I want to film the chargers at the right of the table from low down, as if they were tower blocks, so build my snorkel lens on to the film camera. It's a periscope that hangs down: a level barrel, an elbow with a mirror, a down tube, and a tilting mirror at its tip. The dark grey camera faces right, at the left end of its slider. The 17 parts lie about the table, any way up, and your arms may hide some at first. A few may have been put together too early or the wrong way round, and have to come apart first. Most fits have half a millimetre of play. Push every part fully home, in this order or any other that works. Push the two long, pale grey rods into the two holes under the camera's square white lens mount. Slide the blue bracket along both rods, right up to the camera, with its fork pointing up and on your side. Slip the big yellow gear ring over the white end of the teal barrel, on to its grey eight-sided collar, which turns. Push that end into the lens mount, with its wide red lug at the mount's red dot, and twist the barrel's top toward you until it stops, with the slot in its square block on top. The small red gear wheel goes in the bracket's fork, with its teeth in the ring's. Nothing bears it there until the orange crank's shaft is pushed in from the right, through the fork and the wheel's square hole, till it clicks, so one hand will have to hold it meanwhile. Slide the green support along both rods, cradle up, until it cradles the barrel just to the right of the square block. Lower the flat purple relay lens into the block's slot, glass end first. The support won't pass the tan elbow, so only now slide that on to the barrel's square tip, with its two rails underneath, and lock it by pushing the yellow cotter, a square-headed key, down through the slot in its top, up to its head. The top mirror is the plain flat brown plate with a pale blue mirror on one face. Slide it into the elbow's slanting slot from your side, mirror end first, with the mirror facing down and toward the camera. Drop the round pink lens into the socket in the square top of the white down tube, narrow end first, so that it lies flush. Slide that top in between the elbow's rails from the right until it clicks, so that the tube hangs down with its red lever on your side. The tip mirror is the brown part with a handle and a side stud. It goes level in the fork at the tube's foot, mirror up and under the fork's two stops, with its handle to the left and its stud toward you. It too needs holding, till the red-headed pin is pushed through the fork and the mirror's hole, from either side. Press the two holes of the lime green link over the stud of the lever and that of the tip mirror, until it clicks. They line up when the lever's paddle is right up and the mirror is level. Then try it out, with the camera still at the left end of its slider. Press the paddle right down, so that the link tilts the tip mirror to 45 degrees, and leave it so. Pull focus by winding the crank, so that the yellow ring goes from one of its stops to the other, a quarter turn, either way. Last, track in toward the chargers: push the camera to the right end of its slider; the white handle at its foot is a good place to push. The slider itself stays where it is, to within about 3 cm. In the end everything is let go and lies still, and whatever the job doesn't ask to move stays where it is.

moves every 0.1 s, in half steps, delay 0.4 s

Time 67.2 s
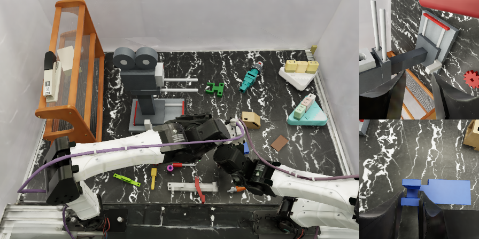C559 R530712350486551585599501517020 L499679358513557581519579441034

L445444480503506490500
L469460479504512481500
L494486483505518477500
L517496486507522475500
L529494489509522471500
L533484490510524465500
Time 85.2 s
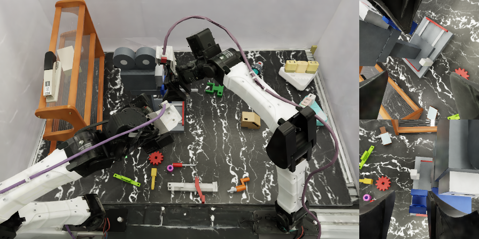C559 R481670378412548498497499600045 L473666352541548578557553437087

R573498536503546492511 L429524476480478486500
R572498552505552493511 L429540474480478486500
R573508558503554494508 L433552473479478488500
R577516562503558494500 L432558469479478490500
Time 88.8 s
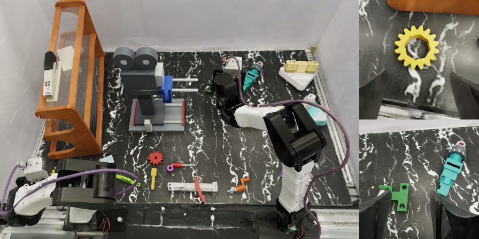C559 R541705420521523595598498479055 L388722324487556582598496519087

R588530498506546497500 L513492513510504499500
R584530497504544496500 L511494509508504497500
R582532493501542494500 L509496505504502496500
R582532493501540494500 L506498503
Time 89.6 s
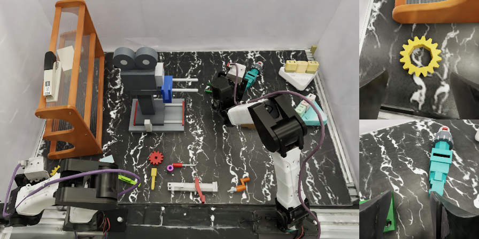C559 R548716424541520589591503458055 L387720326486550585599502515087

R573520484497532492500
R571518484497532492500
R570518482497530490500
R570518482497530490500
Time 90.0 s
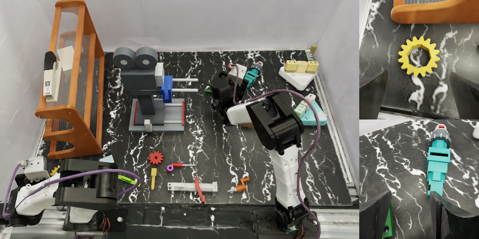C559 R549718426544520588589504454055 L387720326486550586599501515087

R562518483497528490500
R548514482497522492500
R528506485497514494500
R515502486498508496500
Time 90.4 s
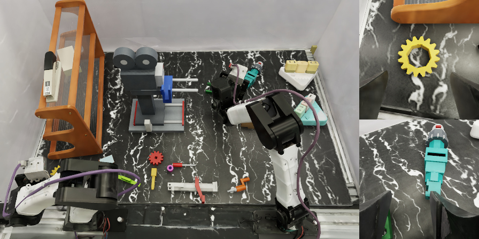C559 R551719426547519586587504451055 L387720326486550586599500516087

R509502489
R505504491
R501504494
hold
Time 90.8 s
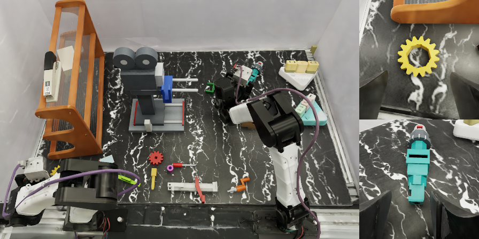C559 R557720425555518581583502444055 L387720326486550586599500516087

hold
hold
hold
R496496500
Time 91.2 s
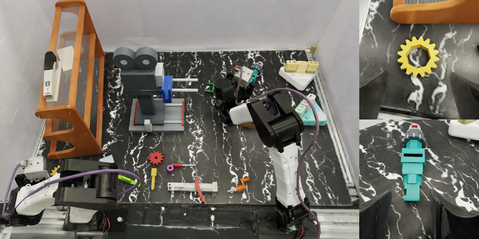C559 R559721424557518580581501442055 L387720326486550586599500516087

R496496500
R496494502
R496494502
R496494502
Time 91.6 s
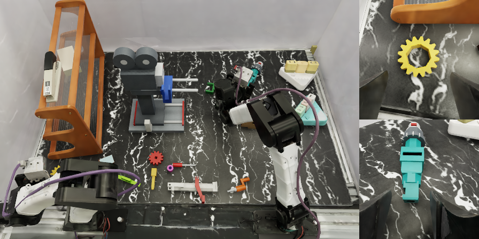C559 R559721423557519580581500442055 L387720326486550586599500516087

R496494502
R496494502
R496494502
R498494502
R508500519
R516506534
R521508544
R519510542
R516524536
R513536529495498494500
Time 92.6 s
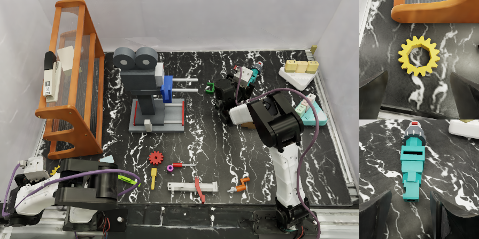C559 R559721424556519580582500443055 L387720326486550585599500516087

R513534529497498494500
R515528528
R515522528
R511518527
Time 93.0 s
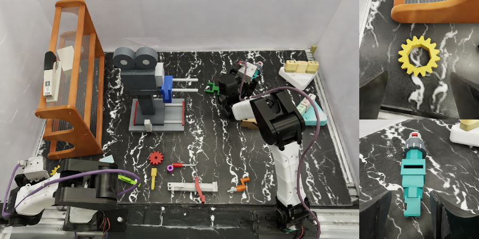C559 R561720428556519580581503442055 L387720326486550585599500516087

R511518527
R511520525
R508520521
R508520517
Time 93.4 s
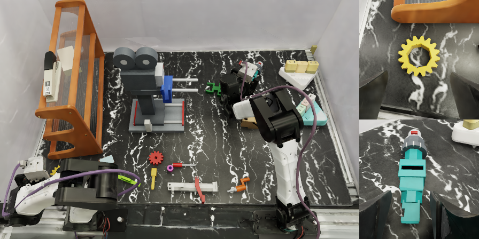C559 R563722431556519580582502442055 L387720326486550585599500516087

R506518513
R504516514
R506516513
R505516511
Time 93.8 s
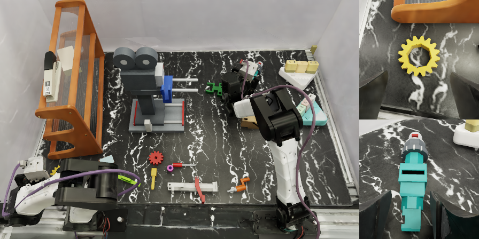C559 R564723432556519581582502443055 L387720326486550585599500516087

R505516509
R504510504
hold
R498494504
R498494502
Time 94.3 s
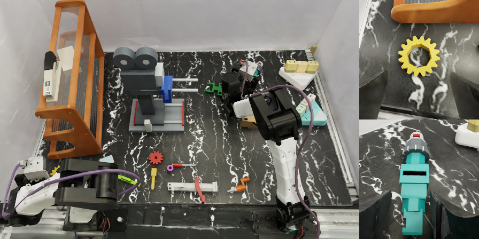C559 R564724433556518581582501443055 L387720326486550585599500516087

hold
hold
hold
R500502498498500500460
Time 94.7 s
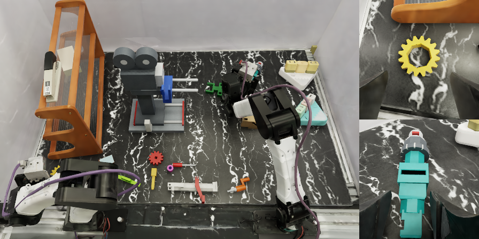C559 R565725434556518581582500443055 L387720326486550585599500516087

R500502498498500500460
R500502498498500500460
R500502498498500500467
R500502498498500500467
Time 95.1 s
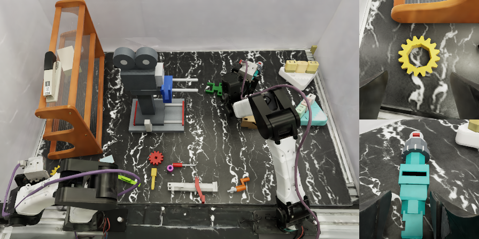C559 R565725434556518581582501443049 L387720326486550585599500516087

R500502498498500500467
hold
hold
hold
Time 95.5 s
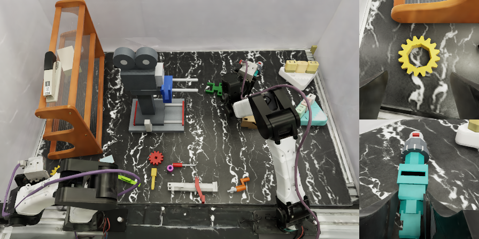C559 R565725434556518581582501443034 L387720326486550585599500516087

hold
L501506506500500500494
L500512514500500500494
L500518520502498500495
L500526520
L502534518502494496500
L498534518501492494500
L496532519500492496500
L496532517500492496500
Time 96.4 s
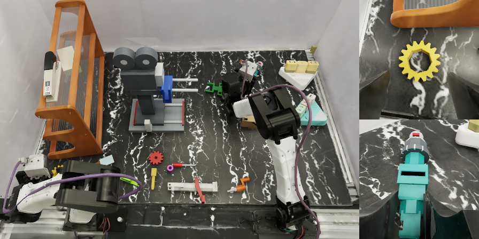C559 R565725434556518581582501443034 L387720328487550586599502514082

L495526511500492498500
L493522509500492500500
L495522509500492500500
L499526510500494498500
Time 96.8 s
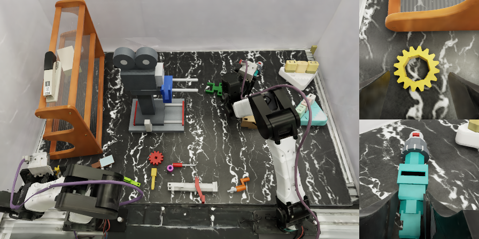C559 R565725434556518581582501443034 L387723332488549586599500514082

L501524506500494498500
L499522506500494498500
L499520506
L500520504
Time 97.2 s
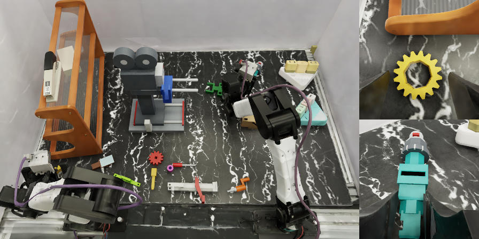C559 R565725434556518581582501442034 L387725334487549586599500515082

L500518500
L502516496
L504516496
L506516495
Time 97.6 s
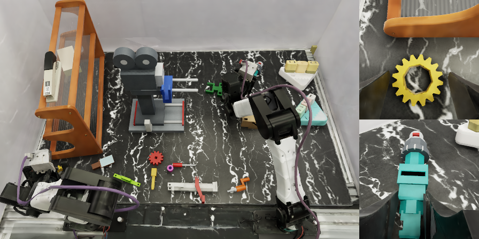C559 R565725434556518581582501442034 L386726336487548586599500515082

L506516495
L506514495
L502506498
hold
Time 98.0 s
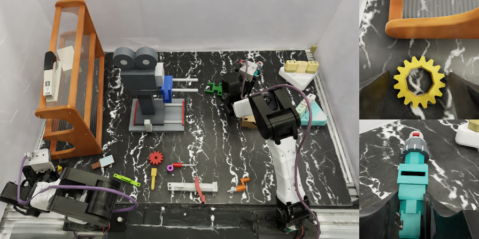C559 R565725434556518580582501442034 L386727336486548586599500516082

hold
hold
hold
hold
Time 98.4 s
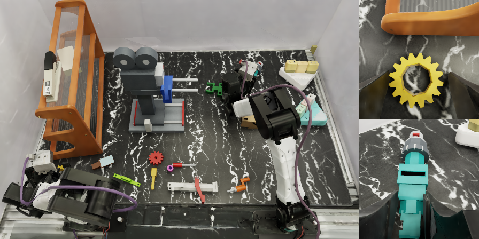C559 R565725434556518580582501442034 L387728335486549586599499517082

L500500500500500500460
L500500500500500500460
L502500500500500500460
L502500500500500500460
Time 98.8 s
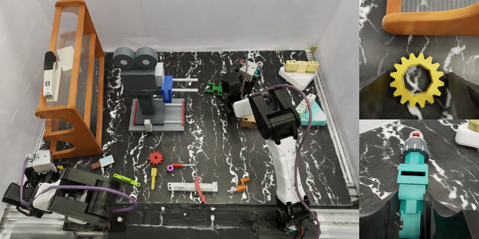C559 R565725434556518580582501442034 L386728335485549586598499517082

L502500500500500500460
L500500500500500500460
hold
hold
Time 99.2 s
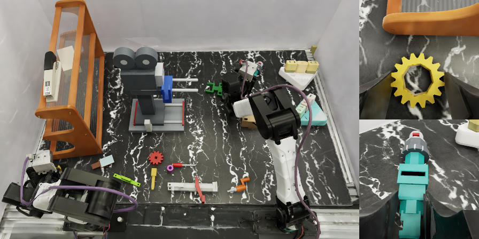C559 R565725434556518580582501442034 L386728335485549586598499518069

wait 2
R489484489500494504490 L500486500
R477470478503488506490 L500472500
R470456469503482510490 L500442500
R468444469505480511490 L494414503
R466442486510484513490 L490422503
R453418477514476519490 L510428503497504492490
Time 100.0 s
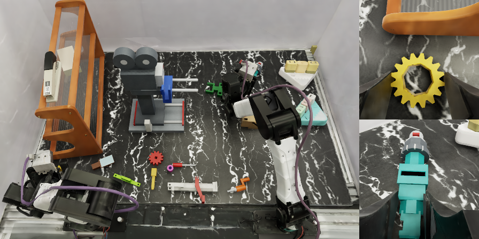C559 R565725433556519581582500443034 L387728335485549586598499518069

R440392465519470524490 L534438500492508483490
R429364444519460528490 L547424503487512477490
R436368471525470527490 L536436502490510483490
R433354475530468531490 L542432501490510481490
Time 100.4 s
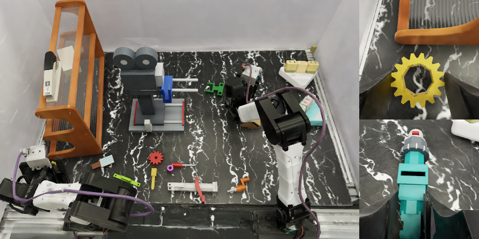C559 R564724425549526583586497450034 L385718336483548586598504518069

R432358467528466533490 L552432498487510475490
R429362440520458532490 L559412501485512474490
R439376463521468528490 L544428501490510481490
R434364465526466531490 L550436498487508477490
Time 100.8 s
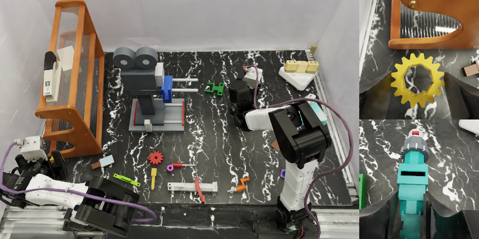C559 R558715414533532589593502464034 L389708336490552585599496513069

R431368458522464532490 L556438496485506472490
R424368434518456532490 L561418501484510470490
R437378455519466528490 L544434501489506477490
R435366455521464530490 L548438501489506475490
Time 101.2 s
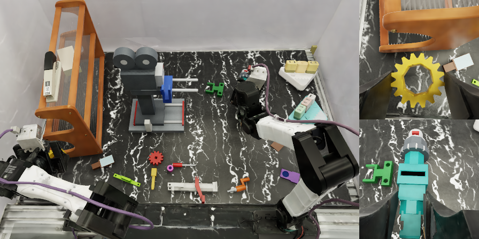C559 R552704404516535592597511479034 L394697338498556583599491508069

R432370449518462530490 L558436499487506471490
R424362432514456533490 L565414505486510469490
R434368453519466530490 L549430503491506477490
R432348453524464532490 L559430501487506471490
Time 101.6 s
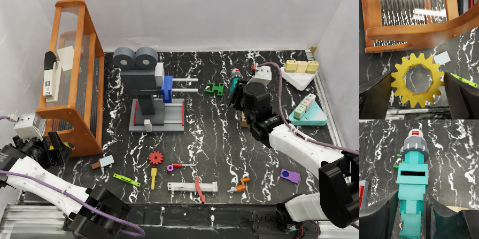C559 R545690393495535594597522497034 L402687338509560579598480504069

R430338450524462534490 L573422504484506466490
R440356465521470530490 L561430505489506473490
R434336453524466536490 L565424509486504469490
R449360476525476529490 L546454499487500475490
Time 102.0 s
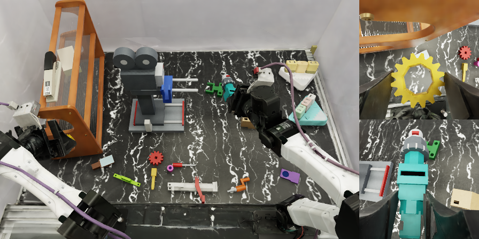C559 R538683381476538590594531512034 L409677340520562575595469500069

R443350458524470532490 L561432507487504471490
R453366475525476529490 L545448503492502479490
R445344456524468534490 L559436507489504475490
R455356473528476531490 L543454503492500481490
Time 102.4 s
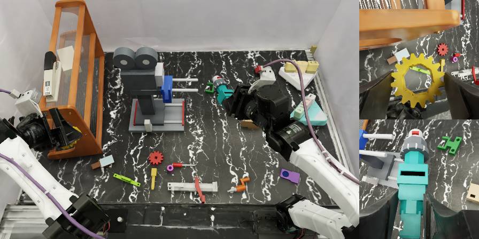C559 R532674373461537585589538525034 L417668342532563570590457497069

R444338452526468535490 L557440510491504475490
R452356467528476531490 L539456506492500481490
R444342448526468535490 L558440514489504475490
R456358465526476531490 L543454509492502481490
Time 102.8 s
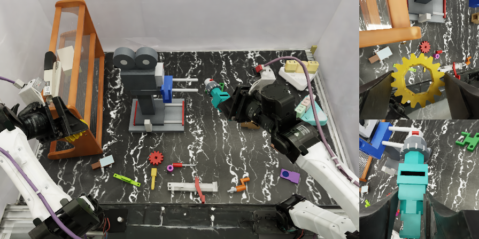C559 R528667366450536579583544533034 L424661343541563566585448497069

R448342448524470536490 L562438515491506475490
R460356464526478531490 L543454509494500481490
R457352455526474533490 L554448514491504477490
R456350451524472536490 L556448516491502475490
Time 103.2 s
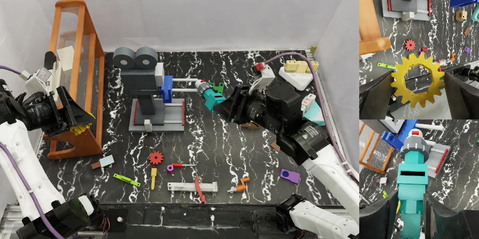C559 R523659358438532572576550542034 L431655345549562561580440497069

R463364462524478532490 L546454515496502480490
R461356456524476534490 L548450519496502480490
R468370469524482532490 L534456516500500484490
R476384481523486528490 L551448524498504480490
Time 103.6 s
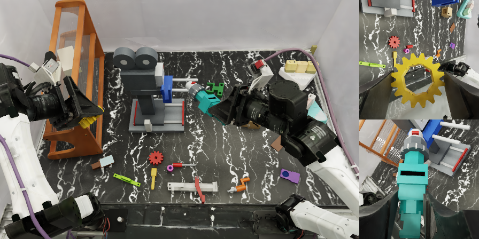C559 R518651352429529565568554550034 L439650347556561556574433500069

R481396492525492525490 L562446531495506476490
R486404500525494523490 L578438535493508473490
R486404502525496523490 L583436541491508471490
R486402502525496523490 L583438543490506469490
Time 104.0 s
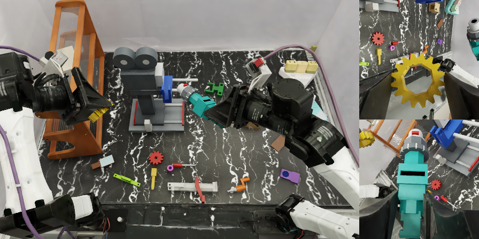C559 R514645346422526558560558555034 L445646348562560551568427503069

R486402502525496523490 L585440543490504469490
R486408504525496523490 L586444545488504469490
R487428506522498520490 L590442544488504469490
R487450510518498514490 L586444547490506469490
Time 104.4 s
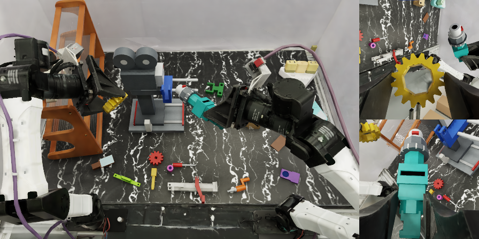C559 R514644345421525556559559555034 L456641353570557543561421506069

R491464509513500511490 L582450545491504471490
R495472509511500509490 L573452540495504472490
R497478506509502507490 L564454535497504476490
R500486504507502505490 L547454525504504479490
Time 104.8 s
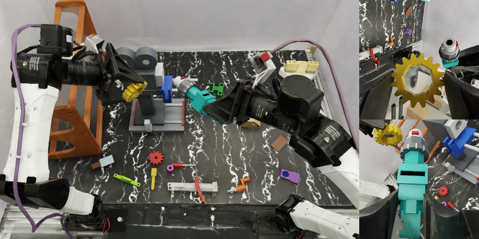C559 R513637344419518557555559559034 L468638358577553535552416513069

R500494502 L539456522504504481490
L534458516506504483490
R504506502 L532460515506506485490
R504508502 L530464513509506487490
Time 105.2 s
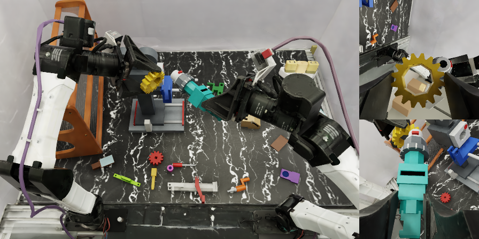C559 R512633345418511557552558563034 L480637364583549528544413523069

R504508502 L527464511509506487490
R504508500 L525466509509506489490
R502508500 L525466509509506489490
R502508500 L525468509509506489490
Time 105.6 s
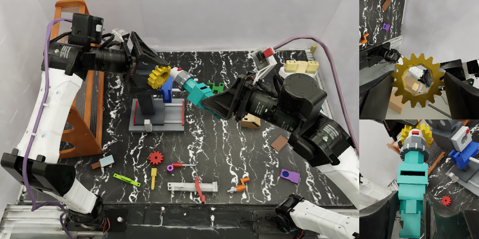C559 R512631345418509557551558564034 L484636367585546527540412526069

R502508500 L519468506509506489490
R502508500 L514466502511506491490
R502510500 L510466501511506491490
R500510500 L508468499513506492490
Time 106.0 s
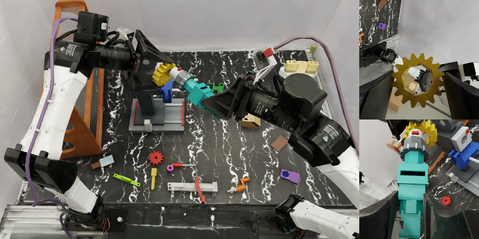C559 R512631345418509557551558564034 L487636369586545526538412528069

R500508500 L508468499513506492490
R500506500 L508468499513506492490
L508472499511504493490
L506482497508504495490
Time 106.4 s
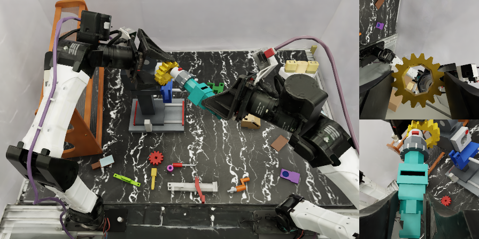C559 R512631345418509557551558564034 L488635369586544525537412529069

L502492500
hold
hold
L498504500
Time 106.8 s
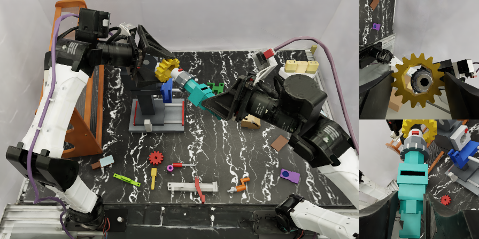C559 R512632345419510557551558563034 L489632369588541525535409524069

L498506500
L498506500
L498506500
L498506500
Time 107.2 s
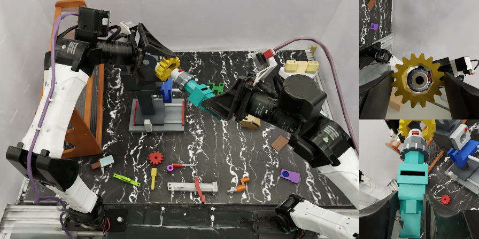C559 R512632345419510557552558563034 L489631369589539525534409523069

L498506500
L498506500
L498506500
L498506500
L498506500
L498504500
L498504500
L500504500
L500504500
L500504500
L505504493497498506490
L511502489495498511490
L515500486496498515490
L513494490499500510490
L511492491501498510490
L509494489499498512490
L513492487500498514490
L513490487500498514490
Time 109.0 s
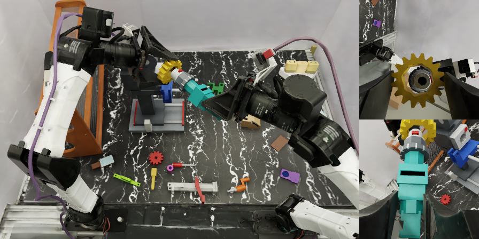C559 R512632345419510557552558563034 L491632368587544523537411527069

L507496491501498510490
L502498496503498508490
hold
L500494500
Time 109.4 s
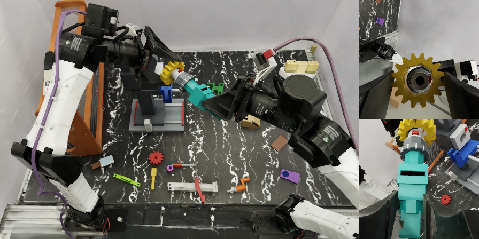C559 R512632345419510557552558563034 L493632366585548522542414529069

L502490500506500501490
L502490502506500501490
L504490502506500501490
L502494500
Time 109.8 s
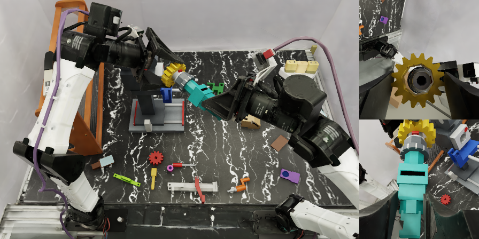C559 R512632345419510557552558563034 L493633365583552522544416531069

L502498500
hold
hold
hold
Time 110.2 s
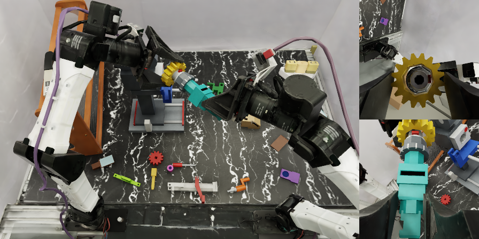C559 R512632345419510557552558563034 L493631365582552523545416530069

hold
hold
L506500495
L509500491
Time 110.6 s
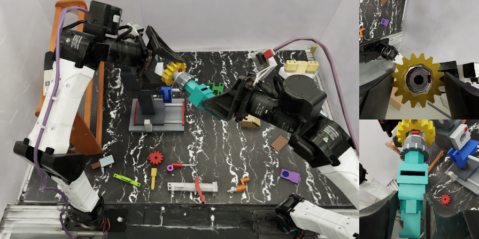C559 R512632345419510557552558563034 L493631365582552523545416529069

L511502489
L511502487
L507500491
L501498494
R500496500 L499494494
R500494500 L499492492
R500494500 L499494492
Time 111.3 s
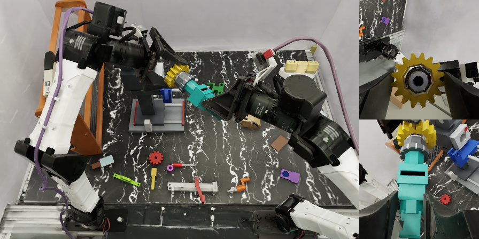C559 R512632345419510557552558563034 L495632364582553522546416528069

R500494500 L497494492
R500494502 L497492492
R500494502 L499492494
R500494502 L502494496
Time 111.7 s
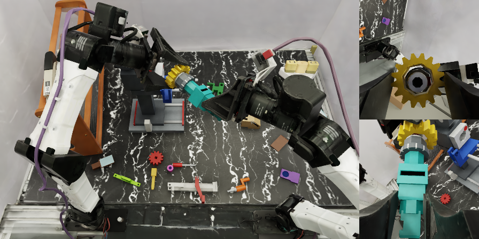C559 R512633345419511557552558563034 L495633364582553522547416529069

R500494502
R500496502
R500494502
R500496502
